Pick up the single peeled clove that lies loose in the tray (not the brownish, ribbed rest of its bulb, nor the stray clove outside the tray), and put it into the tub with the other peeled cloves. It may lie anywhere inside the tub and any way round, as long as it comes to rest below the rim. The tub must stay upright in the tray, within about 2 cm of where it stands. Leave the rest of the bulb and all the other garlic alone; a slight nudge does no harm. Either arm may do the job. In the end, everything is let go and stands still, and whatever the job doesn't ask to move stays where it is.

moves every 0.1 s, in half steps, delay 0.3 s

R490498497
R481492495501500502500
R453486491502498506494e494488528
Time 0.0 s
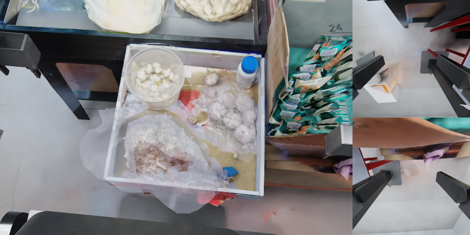C570 R606705299502600500599498490080e652679264 L397703357499600500600501490080e367682310

R431482486502498509494e485486542
R411480493503498508490
R389482498503498508491
R376486503505496509488e417498582
R372488511505494509490e417490579
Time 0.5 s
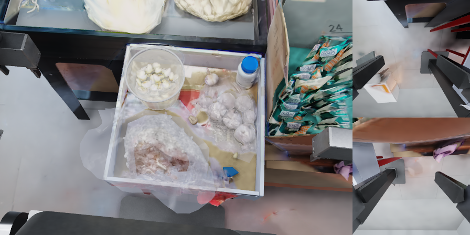C570 R593703297496600500599504488073e648678271 L397703357499600500600501490080e367682310

R382488524508496504488
R379488530511498501490
R386484546516496498490
R390478557521496494492
R401474572525500490491
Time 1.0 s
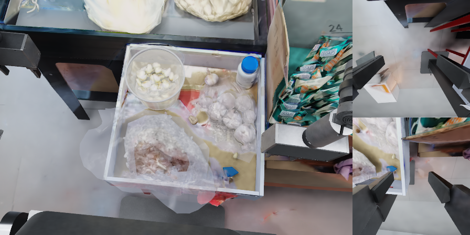C570 R561700300490599504599510489053e624678290 L397703357499600500600501490080e367682310

R410472580529500488493
R418474587529500488493
R423476590530500487494
R445488583526500488495e431496506
R458502566518498494500e456506496
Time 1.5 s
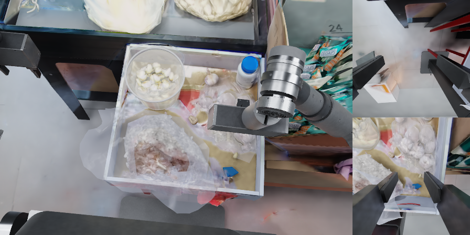C570 R535695318497597525599506490039e599670305 L397703357499600500600501490080e367682310

R480510543510500497500
R497512525506500498500
R504506515e497518490
R506502505e494516489
hold
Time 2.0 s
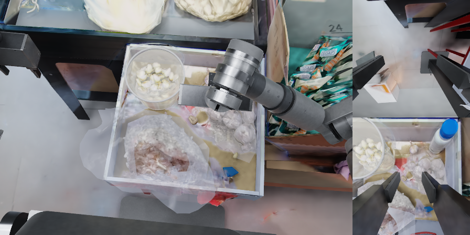C570 R523694336503591542600501491033e587667308 L397703357499600500600501490080e367682310

hold
R503498500
R503498500
hold
R501498502500502500540
R501500502500502500540
R500500500500500500527
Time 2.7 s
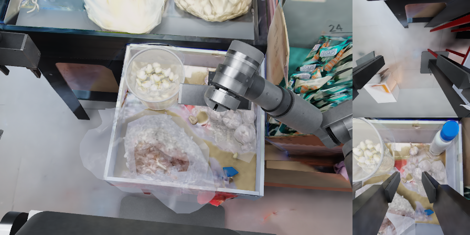C570 R523695337503590543600500491033e586669306 L397703357499600500600501490080e367682310

R500500500500500500507
hold
hold
hold
hold
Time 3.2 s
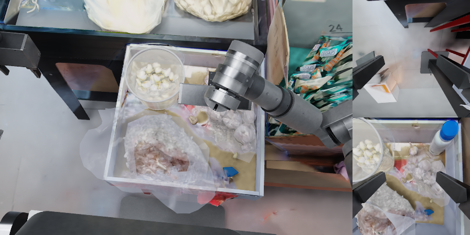C570 R523695337504590543600500491080e586669306 L397703357499600500600501490080e367682310

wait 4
R504504492500504500500
R506506485500508500500
R512516470497520500491e475538474
R518526455494528502491e467550465
R516538432491536505485
R525542425491544502487
R527544421491546502483
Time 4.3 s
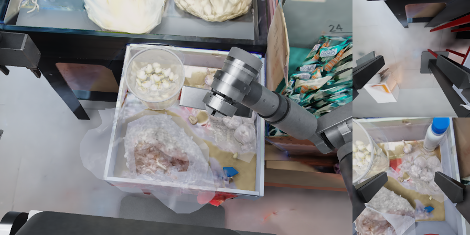C570 R526697333509590542598500479074e583673303 L397703357499600500600501490080e367682310

R527544421492548503486
R525544425491544502485
R532542437492538499488
R534548459496530498491
R529556469497522500493
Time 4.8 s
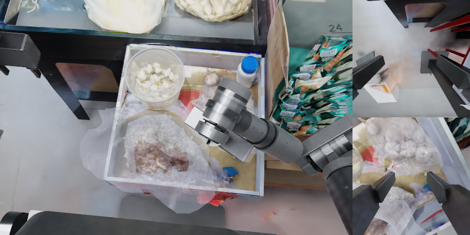C570 R533708312522594527579500438046e579684294 L397703357499600500600501490080e367682310

R524556482497514500500
R518550496497506500500
R514536502
R511526501
R507512502
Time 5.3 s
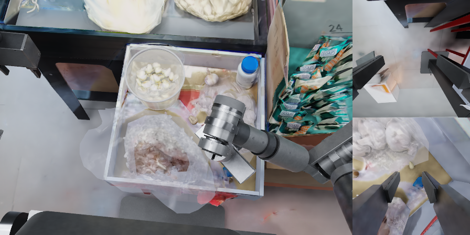C570 R539721304527595519564497423034e586689291 L397703357499600500600501490080e367682310

R503504500
hold
hold
R505506504
R508512507
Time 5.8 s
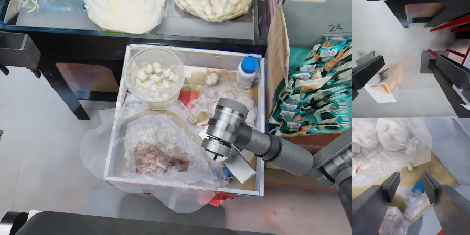C570 R541725305527595518563497422034e590691289 L397703357499600500600501490080e367682310

R512524509501500502495
R514534512501498502495
R515530509
R511522504
R507516502
R507514502
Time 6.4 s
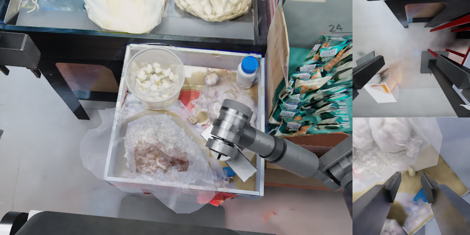C570 R543730307526595519564498423030e594692287 L397703357499600500600501490080e367682310

R504512502e501512484
R502508499e495514484
R499506496500502500495
R499502498500500500495
R500500500500500500492
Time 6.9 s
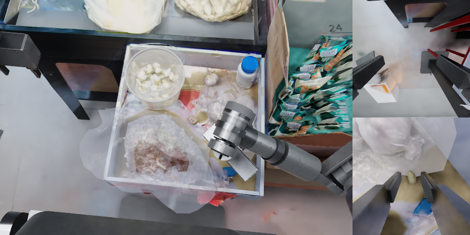C570 R544734308526595519564498423030e596694285 L397703357499600500600501490080e367682310

R500500500500500500492
R500500500500500500492
R500500500500500500492
R500500500500500500493
R500500500500500500494
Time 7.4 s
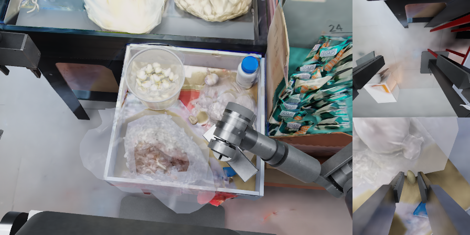C570 R544735308526595519564498423019e596694284 L397703357499600500600501490080e367682310

R500500500500500500495
R500500500500500500495
R500500500500500500495
R500500500500500500506
hold
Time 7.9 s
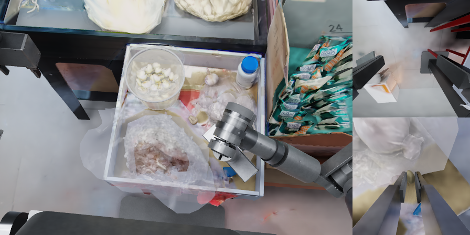C570 R544735308526595519564498423011e596694284 L397703357499600500600501490080e367682310

hold
hold
R499490498
R495482496
R489468496
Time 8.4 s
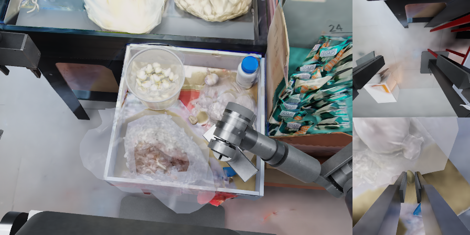C570 R544735308526595519564498423011e596694284 L397703357499600500600501490080e367682310

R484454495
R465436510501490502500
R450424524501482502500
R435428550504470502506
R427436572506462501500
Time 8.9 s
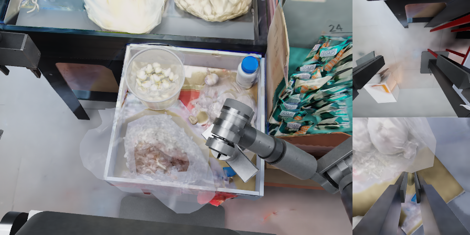C570 R542727307527595519564497423009e591691288 L397703357499600500600501490080e367682310

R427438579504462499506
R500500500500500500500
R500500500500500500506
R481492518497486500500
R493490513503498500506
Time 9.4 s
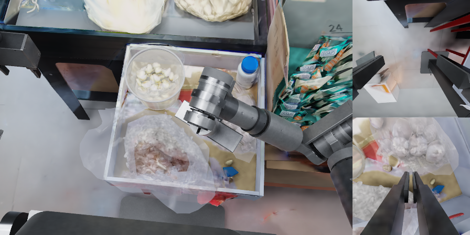C570 R528712319520594526581499442004e580678300 L397703357499600500600501490080e367682310

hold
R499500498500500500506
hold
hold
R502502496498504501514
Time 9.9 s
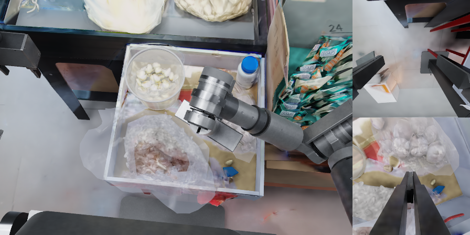C570 R527711320519594527583499444000e581678300 L397703357499600500600501490080e367682310

R507504492497508502506
R512508483495518506500
R518512474495528509500
R523518464491536512508
R527520459488542514508
R527522459489544516509
R527522459489542516507
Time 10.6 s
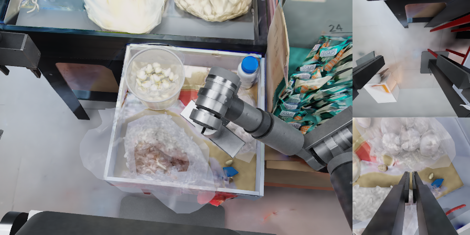C570 R529713315518596520572501431006e581682296 L397703357499600500600501490080e367682310

R525526463490536513506
R522530470492530509500
R517540479495520506500e540520477
R514548489496512505500e546512484
R516538498
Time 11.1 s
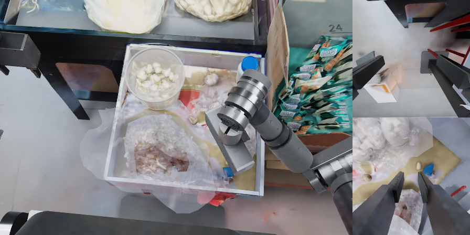C570 R536718306510599506541501409022e586693286 L397703357499600500600501490080e367682310

R509526498
R503512498
R502504499e506496505
Re506494508
R504500502
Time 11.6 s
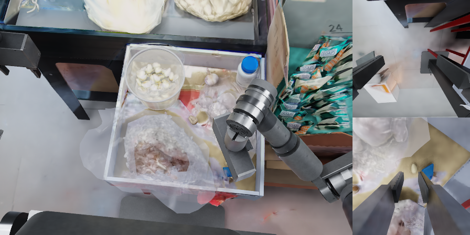C570 R538727304507600503534501406022e593696281 L397703357499600500600501490080e367682310

hold
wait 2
R503502500499494498500
R503502500500488497500
R504506502500478497500
R507508502499468498500e530480522
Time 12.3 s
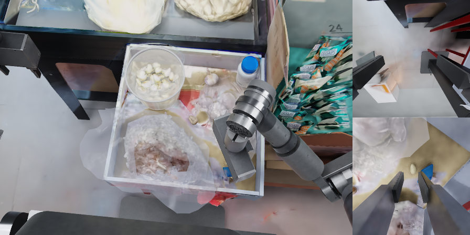C570 R538728303507600503534500406022e594696282 L397703357499600500600501490080e367682310

R510508503498464497500e535476526
R515510506499460496500
R512510503500462497505
R511508501500466497505
R507506502500478497500
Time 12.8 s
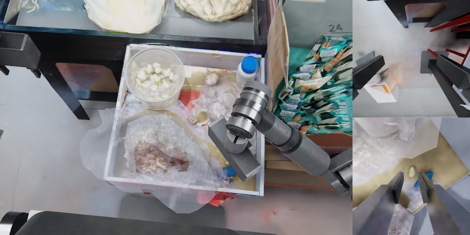C570 R539730303508600504559498419022e599693286 L397703357499600500600501490080e367682310

R504504502500488497500
R503508500499492498500
R503516500
R500518497e498516481
R498516497e494520479
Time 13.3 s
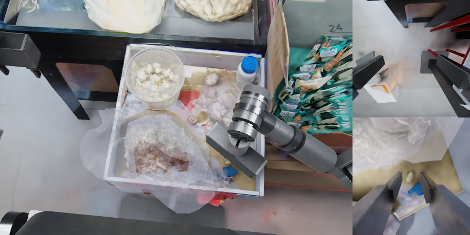C570 R541732304509599506576497435027e603691287 L397703357499600500600501490080e367682310

R495514494
R498512494
R498510497
R499514498
R499514498
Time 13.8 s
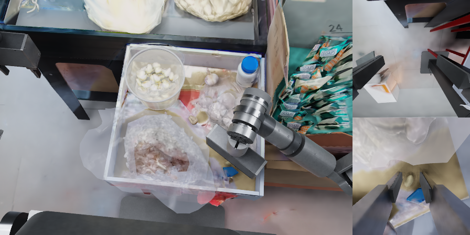C570 R541735304510599506576496436027e603693285 L397703357499600500600501490080e367682310

R499514498
R499514498
R499512498
R499514498
R499512498
R499512498
R499512498
R499514498
R498512497
R499512498
R499514498
R499512498
R496506501
R492500503
R488504504501502502500
R485508504
R500500500500500500500
R500500500500500500500
R504498502
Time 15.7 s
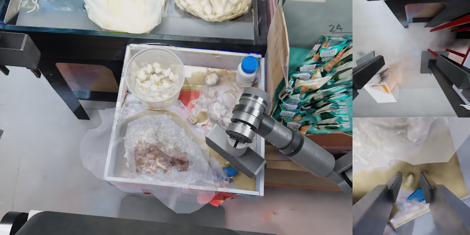C570 R541735304510599506576496435027e603693285 L397703357499600500600501490080e367682310

R506494498
hold
hold
hold
R495500504500496500513
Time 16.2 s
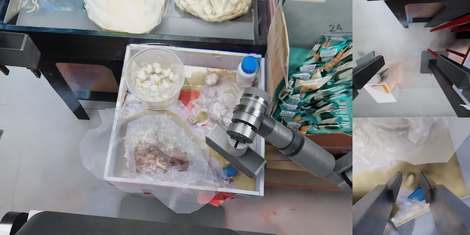C570 R541734304510599506576496435027e603693285 L397703357499600500600501490080e367682310

R489500509501494502513
R486500508500492503518
R485500509500490503515
R487500510501492502513
R489500506501494502510
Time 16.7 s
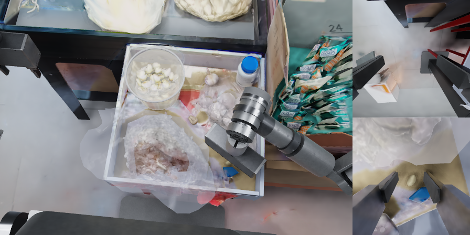C570 R540734305509599506578497437045e603693285 L397703357499600500600501490080e367682310

R494502502e490510490
R497504500e489512486
R495506496
R496506498
R499504498
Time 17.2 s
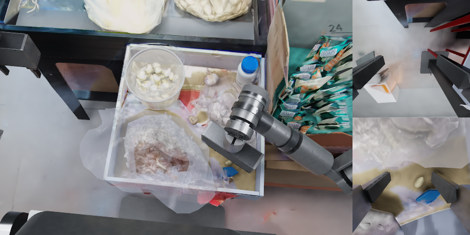C570 R538735307507599508581499442064e602692286 L397703357499600500600501490080e367682310

R500504500
hold
hold
hold
hold
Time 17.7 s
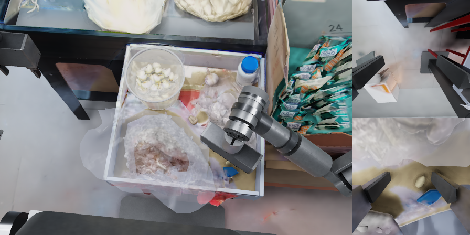C570 R538736307507599507581499442064e601693285 L397703357499600500600501490080e367682310

R496502501
R490504500
R487502500500500503500
R486502501499500506500
R484502502496500505500
R484500502
R483500501498502504495
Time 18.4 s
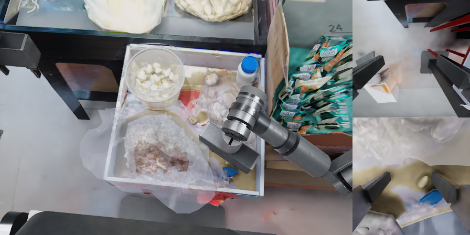C570 R536736307506600507582499442065e601694284 L397703357499600500600501490080e367682310

R489500496498500504495e490508490
R494500495498500501492e491510489
R492500493498502501492
R494500495498500501492
R495500494498500501492
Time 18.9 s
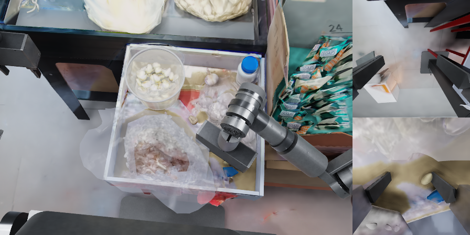C570 R533736307504600505582500442061e599694284 L397703357499600500600501490080e367682310

R498500497500500500492
R499500498500500500492
R497500500500500500492
R497500500500500500492
R499500498500500500492
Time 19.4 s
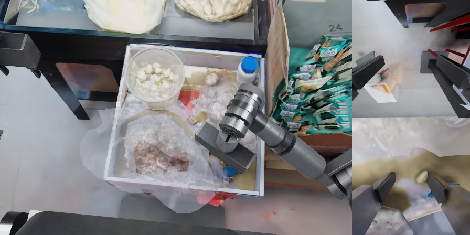C570 R533737306503600504581500442047e598695283 L397703357499600500600501490080e367682310

R500500500500500500492
R500500500500500500494
hold
hold
hold
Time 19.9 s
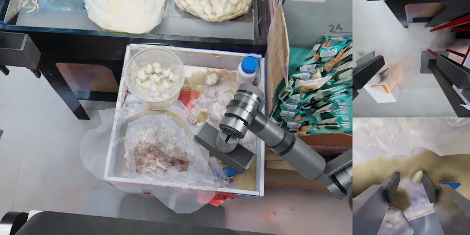C570 R532737306503600504581500442033e598695283 L397703357499600500600501490080e367682310

R502500499500506500500
R506500498500512500500
R508500497498526501500
R506500498500538503500
R504500495500538503495
R502502493497538502495
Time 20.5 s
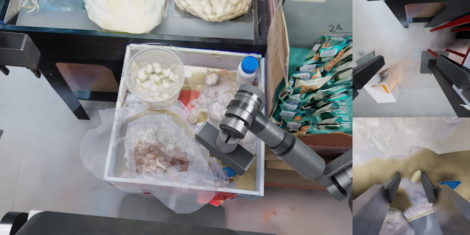C570 R533737306503600504576500436032e597696282 L397703357499600500600501490080e367682310

R499502496498532501494
R500502497500524500495
R500500497498512501492
R499500498498502501492e504496505
R500500500500500500492e505496506
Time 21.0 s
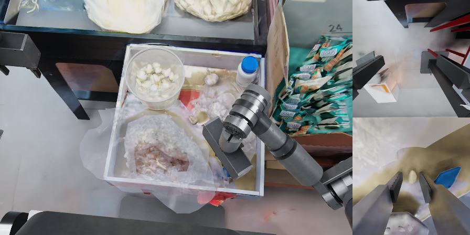C570 R534737305503600502550500414025e595699278 L397703357499600500600501490080e367682310

R503500500502500499492
R500500500500500500493
R500500500500500500495
R500500500500500500495
R500500500500500500495
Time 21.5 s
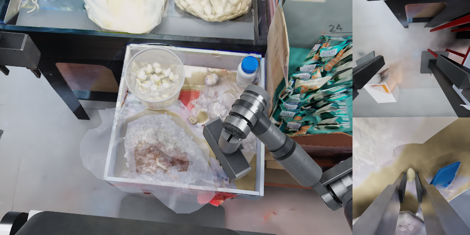C570 R533737304502600501548500412012e595699277 L397703357499600500600501490080e367682310

R500500500500500500495
R500500500500500500506
hold
hold
hold
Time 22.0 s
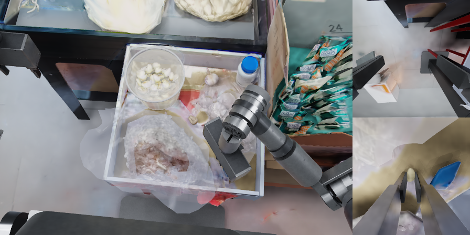C570 R533737304502600501548500412011e595699277 L397703357499600500600501490080e367682310

R500490500
R500480500502496499500
R498464504503492500500
R496450505504490499500
R482430522508478497500
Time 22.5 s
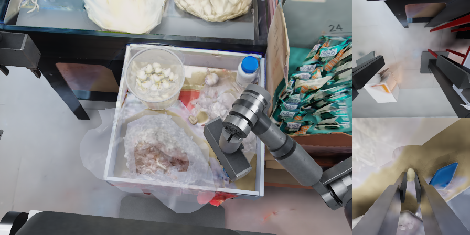C570 R534736304503600501548500412011e595698279 L397703357499600500600501490080e367682310

R467416539511466494500e466434580
R450420556515456493500e459422585
R442430573517450492500
R438436573517450492500
R436438575517450492500
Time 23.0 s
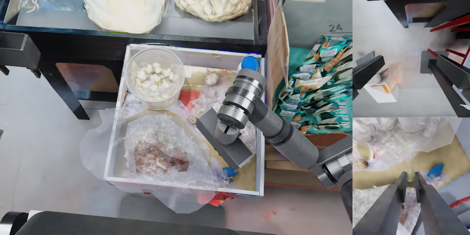C570 R530720310505600508566503425011e589688290 L397703357499600500600501490080e367682310

R435440573517450492500
R436440575517452492500e450448526
R433450577515456491500e441468508
R424462572512460493500
R423476570509466495500
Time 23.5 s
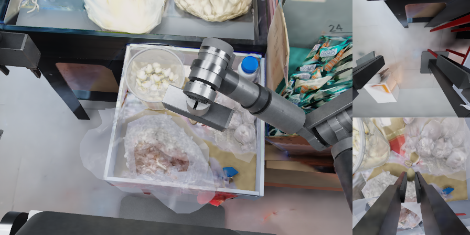C570 R513704329504597525594505466011e578669305 L397703357499600500600501490080e367682310

R423486570506474498500
R434512559504482499500e440504478
R444534546503486498500e453508478
R465560530500492497500
R480574520500496500500
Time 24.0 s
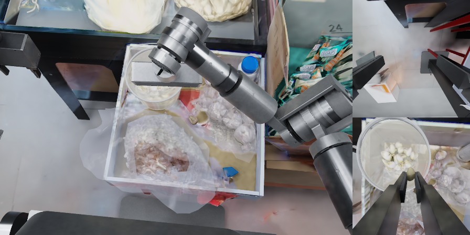C570 R495697350499593536600501499011e563664305 L397703357499600500600501490080e367682310

R495566509
R501552502e491536472
R501536502e486532473
R498530497
R498516497
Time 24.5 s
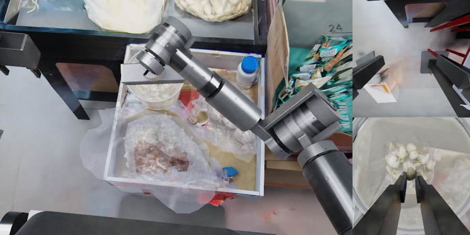C570 R488711358498593538600500505011e558669300 L397703357499600500600501490080e367682310

R500504497
hold
hold
R500500500500500500518
R500500500500500500518
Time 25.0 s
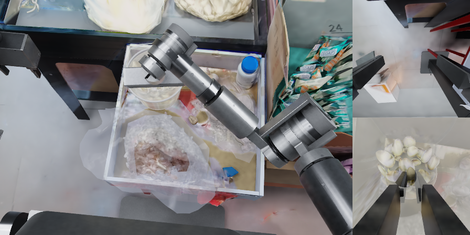C570 R488716358498593537600501504011e557673297 L397703357499600500600501490080e367682310

R500500500500500500505
hold
hold
hold
R499490498
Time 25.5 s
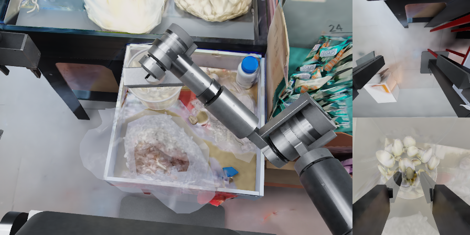C570 R488716358498593537600501504028e557673297 L397703357499600500600501490080e367682310

R500480497
R498456494
R497436490
R496424488e478476504
R496420488e474474502
R491442489
R495464496
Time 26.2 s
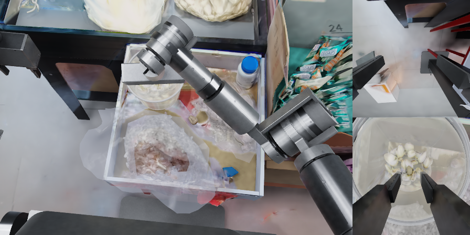C570 R488706356499593537600500504028e555669299 L397703357499600500600501490080e367682310

R499482498
R497494500
hold
hold
hold
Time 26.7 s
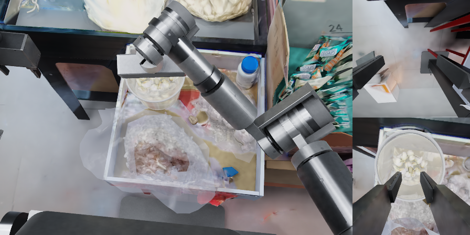C570 R488696354498593537600500504028e552665300 L397703357499600500600501490080e367682310

hold
hold
hold
hold
hold
